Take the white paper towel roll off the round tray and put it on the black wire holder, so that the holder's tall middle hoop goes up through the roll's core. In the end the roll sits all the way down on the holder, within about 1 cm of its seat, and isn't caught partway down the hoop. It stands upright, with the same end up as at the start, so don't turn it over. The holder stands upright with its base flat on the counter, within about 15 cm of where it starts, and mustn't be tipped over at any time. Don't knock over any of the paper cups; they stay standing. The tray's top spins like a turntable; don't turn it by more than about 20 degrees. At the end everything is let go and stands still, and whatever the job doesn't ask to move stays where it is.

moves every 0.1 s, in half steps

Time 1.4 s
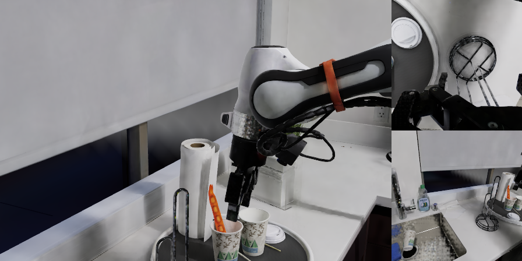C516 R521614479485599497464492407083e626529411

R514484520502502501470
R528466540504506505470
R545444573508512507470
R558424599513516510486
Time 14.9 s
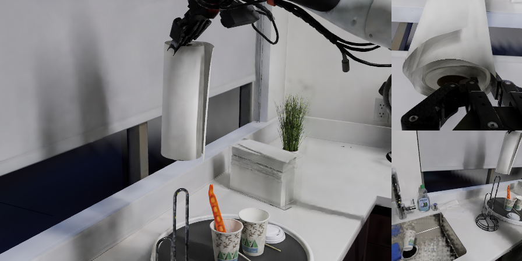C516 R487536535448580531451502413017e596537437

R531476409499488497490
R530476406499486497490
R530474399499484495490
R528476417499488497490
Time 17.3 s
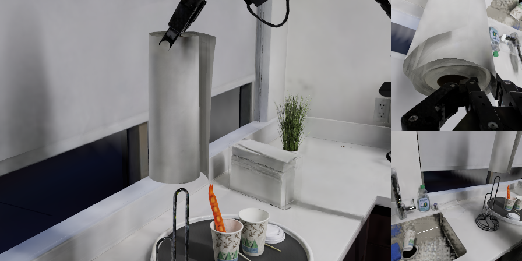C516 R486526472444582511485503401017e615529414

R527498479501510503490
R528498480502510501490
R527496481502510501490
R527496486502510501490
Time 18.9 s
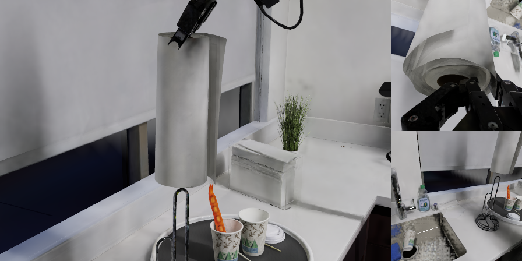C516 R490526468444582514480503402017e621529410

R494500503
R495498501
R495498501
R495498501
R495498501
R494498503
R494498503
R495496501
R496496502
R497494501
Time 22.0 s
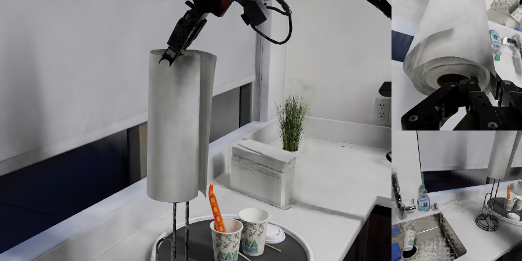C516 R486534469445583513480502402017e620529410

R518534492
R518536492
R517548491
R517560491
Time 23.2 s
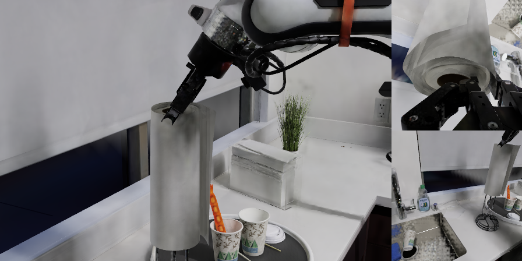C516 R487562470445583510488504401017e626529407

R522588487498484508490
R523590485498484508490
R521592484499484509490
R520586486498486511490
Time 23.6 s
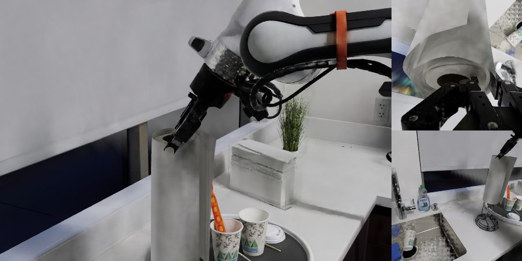C516 R487576470445583506495504400017e627529408

R522590487498486508490
R523590488498488508490
R521582489498488508490
R518580490498490508490
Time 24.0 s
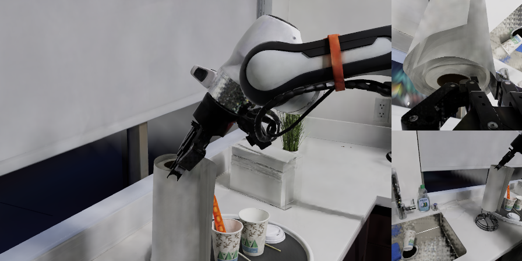C516 R488589469444583502502503400017e628529409

R516574493498492508490
R512566495499494506490
R511548497499496506490
R507540500499498506490
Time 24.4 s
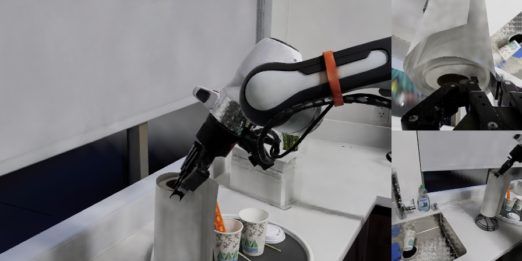C516 R489598468444583500505503400017e628529410

R507534500499500506490
R506534501499500506490
R507532500499500506490
R507530500499500506490
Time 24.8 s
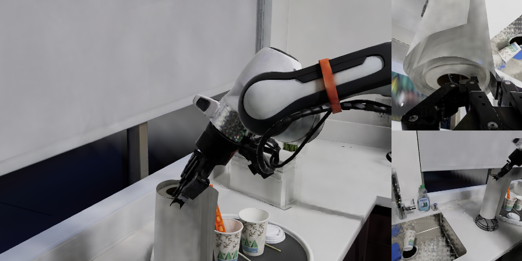C516 R489602468444583500505503400017e627529411

R506528501499500506490
R508526502499500506490
R508526502499500506490
R508522502499500506490
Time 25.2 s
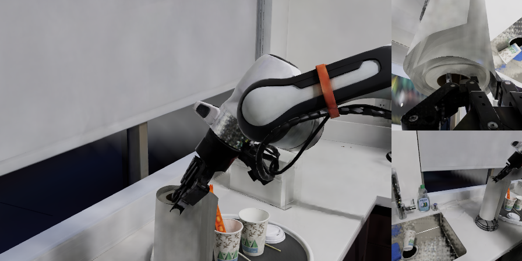C516 R489605468444583500505503400017e626529411

R508516502499500506490
R508512502499500506490
R508508502499500506490
R508506502
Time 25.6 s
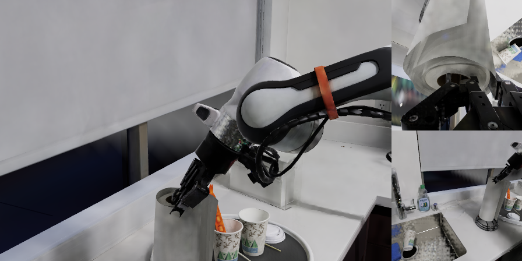C516 R489606468443582499505503400017e626529412

R508506502
R509506501
R509504501
R509500501
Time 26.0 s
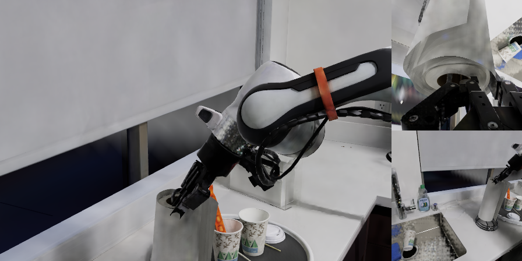C516 R489607468442581499505503400017e626529412

R508498498
R508498498
R506498497
R505498496
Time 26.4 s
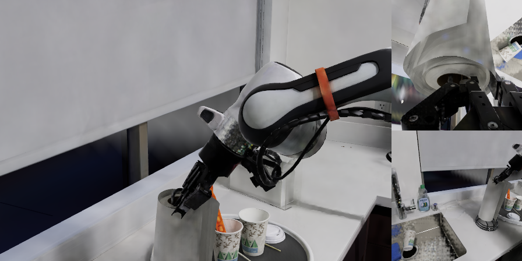C516 R490607469441581499505503400017e627529412

R502498497
R502498497
hold
hold
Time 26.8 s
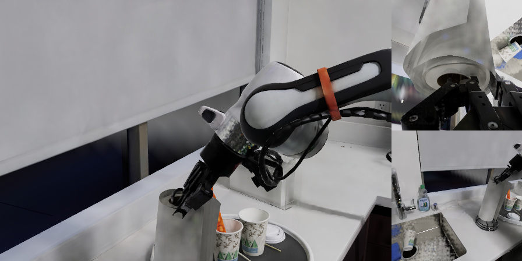C516 R490607468441581499505503400017e627529411

R499498495500500500514
R499500490500500500510
R500498488500500500519
R500498488500500500513
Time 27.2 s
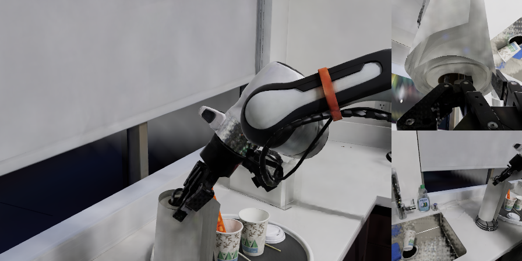C516 R490607468441581499506503400032e628529411

R502482492500502500507
R508468495
R515444498
R524424498
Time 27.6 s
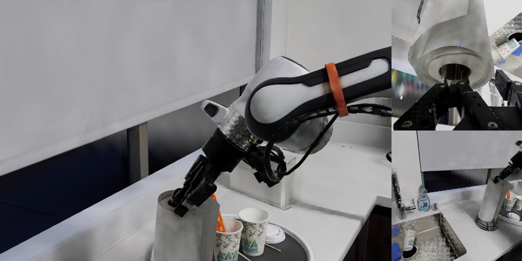C516 R491602466439579499506503400036e631529410

R540408503
R553402508501502494500
R566404514502504492500
R571410517502504492500
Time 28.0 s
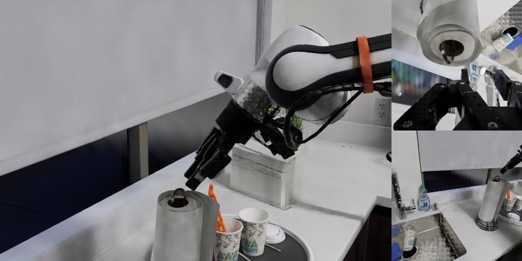C516 R498587465439579498507503400036e639531406

R569424517501506491540
R562438518501506491540
R541462517501506491540
R524484519502506492534
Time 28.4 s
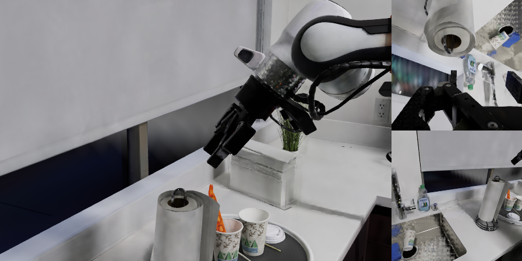C516 R505577465438578497507502400068e645533402

R512498519502506492521
R507506520502506489509
R507506520502506489500
R507506520502506489500
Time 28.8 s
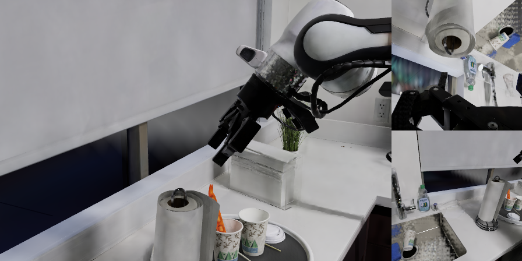C516 R507577466439579498507502400083e646534402

R501502517502506492500
R497500512500504496500
R493500508
R491502504
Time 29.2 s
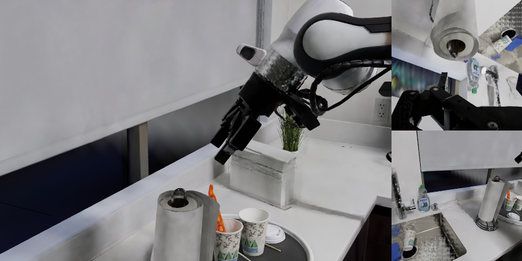C516 R507577467441581499505502400083e645533402

R492504502
R495502501
hold
hold
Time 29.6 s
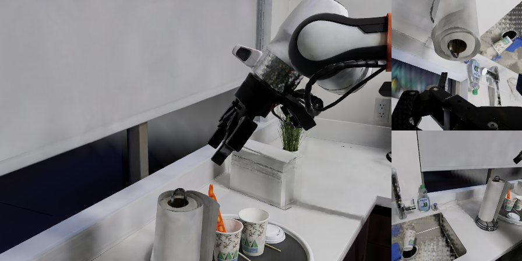C516 R506578468442581499505502400083e644533402

hold
hold
hold
hold
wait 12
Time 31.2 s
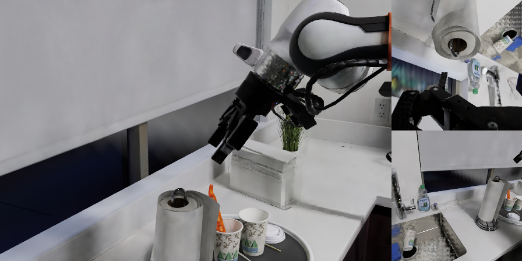C516 R506577468441581499505503400083e644533402

R501504498
R501504498
R501504498
R501504498
hold
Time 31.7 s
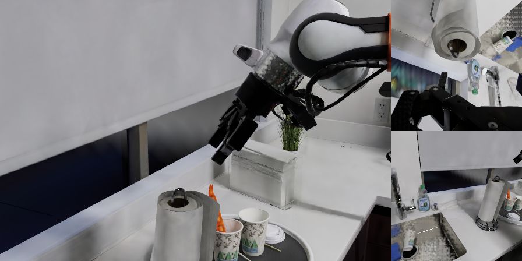C516 R506577468441581499505503400083e644533402

done
